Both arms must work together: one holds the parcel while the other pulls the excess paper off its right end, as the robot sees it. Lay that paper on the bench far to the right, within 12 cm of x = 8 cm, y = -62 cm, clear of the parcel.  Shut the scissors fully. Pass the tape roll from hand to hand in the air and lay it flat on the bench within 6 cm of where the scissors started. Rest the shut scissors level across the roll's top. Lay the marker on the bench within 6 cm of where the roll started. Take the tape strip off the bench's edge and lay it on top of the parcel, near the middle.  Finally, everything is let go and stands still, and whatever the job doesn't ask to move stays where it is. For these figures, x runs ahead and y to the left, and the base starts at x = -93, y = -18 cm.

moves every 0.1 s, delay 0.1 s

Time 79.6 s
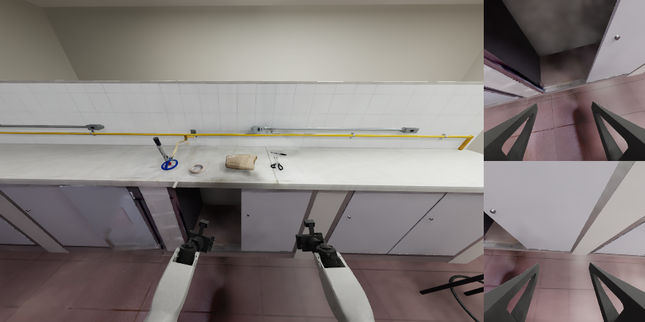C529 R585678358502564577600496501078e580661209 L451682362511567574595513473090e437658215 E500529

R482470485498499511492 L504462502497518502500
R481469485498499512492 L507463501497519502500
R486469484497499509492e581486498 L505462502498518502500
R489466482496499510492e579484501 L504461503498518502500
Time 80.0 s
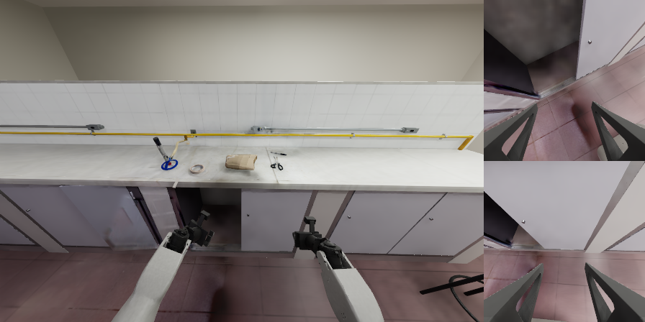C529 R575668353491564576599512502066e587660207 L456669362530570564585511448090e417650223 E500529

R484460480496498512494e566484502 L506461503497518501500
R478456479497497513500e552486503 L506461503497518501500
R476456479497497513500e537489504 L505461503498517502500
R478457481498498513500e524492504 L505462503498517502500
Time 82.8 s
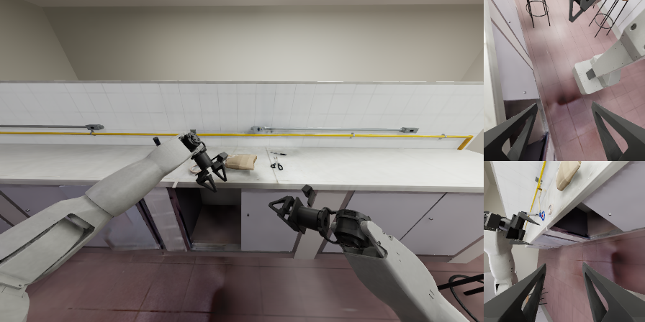C529 R530600333436543563556583501060e626642237 L480597360556577468465487407090e396584289 E500529

hold
B505500500
B510500500
B515500500
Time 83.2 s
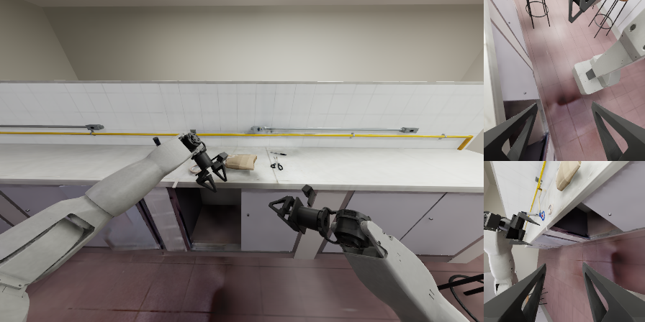C529 R530600333435543563556583502060e626642238 L480597360556576468465486407090e396584290 E500529

B518500500
B519500500
B520500500
B520500500
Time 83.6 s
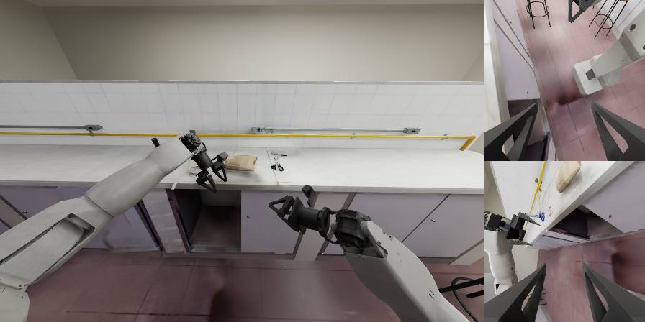C529 R527595335436543563556583501060e623637239 L477592362556576468465486407090e392580291 E500529

B520500500
B520500500
B520500500
B520500500
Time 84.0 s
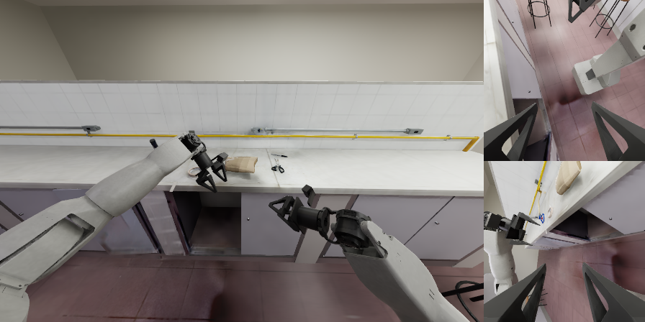C529 R524596335435543563556583502060e620638240 L473593362556576468466486407090e389581290 E500529

B520500500
B520500500
B520500500
B520500500
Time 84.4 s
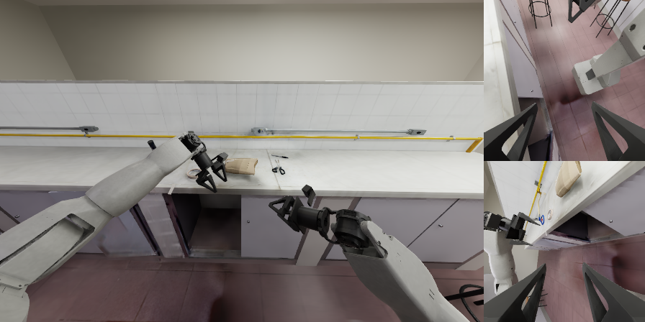C529 R527595336436543564556583501060e622637238 L477592363556576467464486408090e392580293 E500529

B520500500
B519500500
B519500500
B519500500
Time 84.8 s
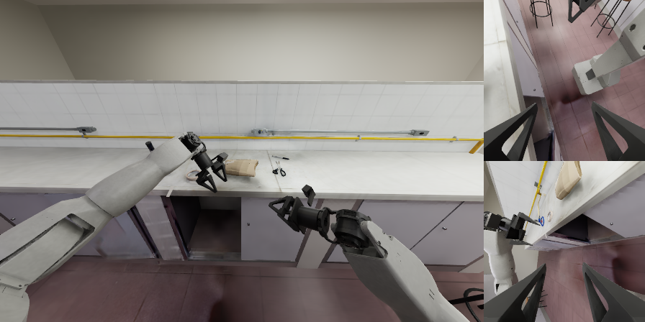C529 R524597333435543563556583502060e620640238 L474595360556576468465486407090e389582289 E500529

B520500500
B520500500
B520500500
B520500500
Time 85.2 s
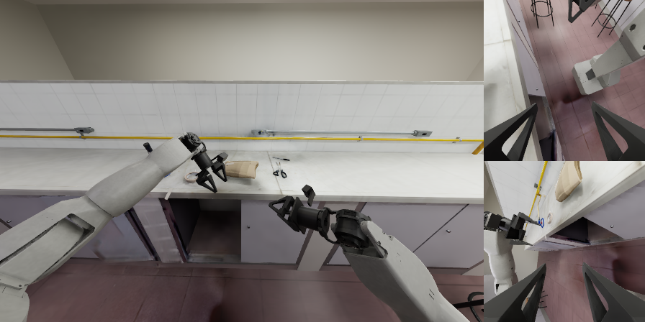C529 R530595337435543563556583502060e626637241 L479592363556576468465486407090e395580292 E500529

B520500500
B520500500
B520500500
B520500500
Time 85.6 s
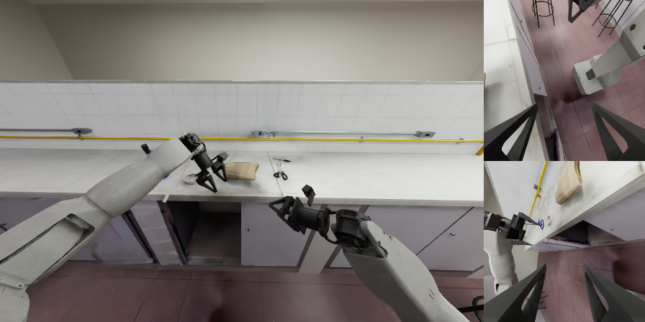C529 R526597335435543563556583502060e622639239 L476594362556576468465486407090e391582291 E500529

B520500500
B520500500
B520500500
B520500500
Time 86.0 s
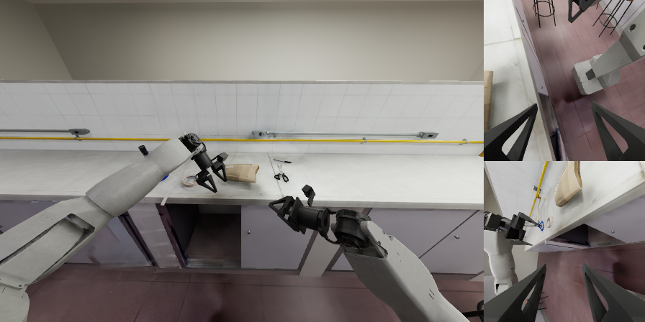C530 R529597337435543563556583502060e626639241 L479594363556576468466486407090e395582291 E500529

B520500500
B520499500
B520499500
B520499500
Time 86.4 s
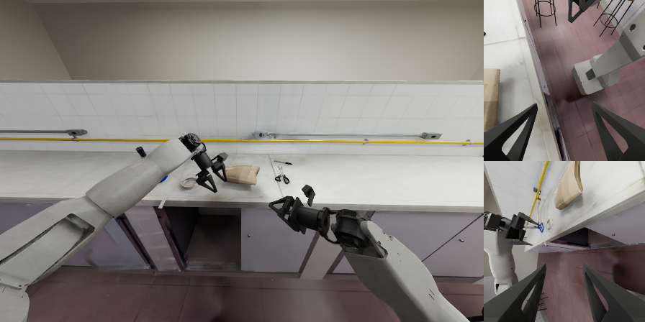C529 R528596335436543564556583501060e624638239 L478593362556576468465486407090e393581291 E500529

B520499500
B520499500
B520499500
B519499500
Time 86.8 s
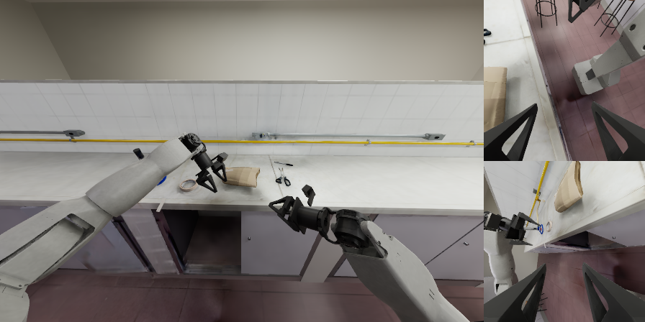C529 R528593331436543564556583501060e623635234 L478590358556576467464486408090e393578288 E500529

B519499500
B519499500
B520499500
B520499500
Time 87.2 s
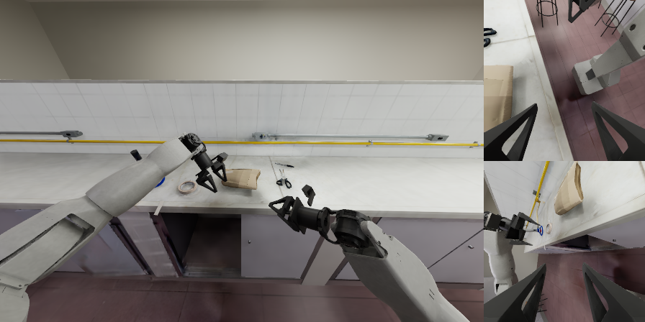C529 R530594335435543563556583502060e626636240 L479591362556576468465486407090e395579291 E500529

B520499500
B520499500
B520499500
B520499500
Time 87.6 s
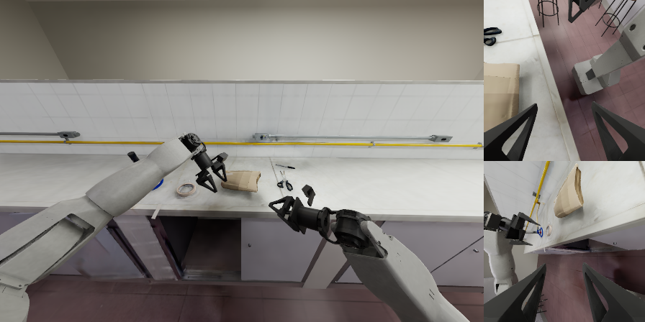C529 R531594336436543564556583501060e625636239 L481591363556576467464486408090e395579294 E500529

B520499500
B520499500
B520499500
B520499500
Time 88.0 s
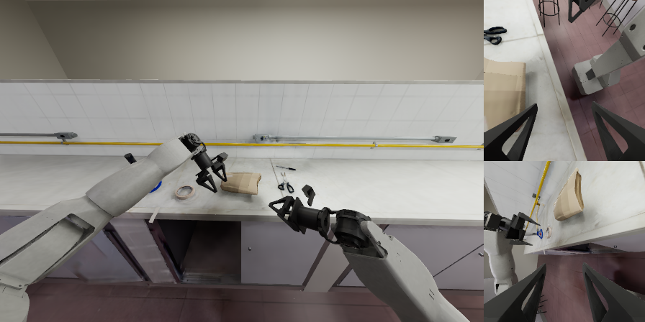C529 R528597337435543563556583502060e624639241 L478594363556576468465486407090e394582292 E500529

B520499500
B520499500
B520499500
B520499500
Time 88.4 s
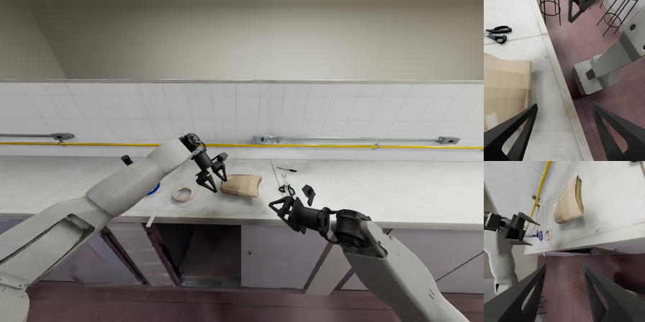C529 R532595334435543563556583502060e628637238 L482592361556576468465486407090e397580289 E500529

B520499500
B520499500
B520499500
B520499500
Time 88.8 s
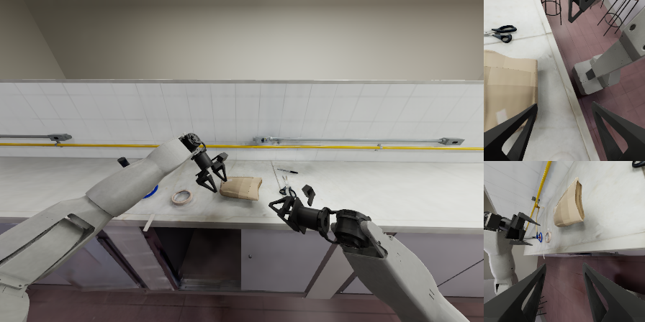C529 R528597336436543564556583501060e623639240 L478594363556576468465486407090e393582292 E500529

B519499500
B519499500
B519499500
B520499500
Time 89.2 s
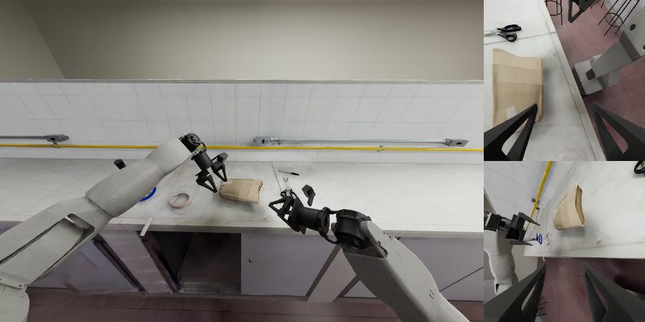C529 R527597338435543563556583502060e624639243 L477594365556576468466486407090e393582293 E500529

B520499500
B520499500
B520499500
B520499500
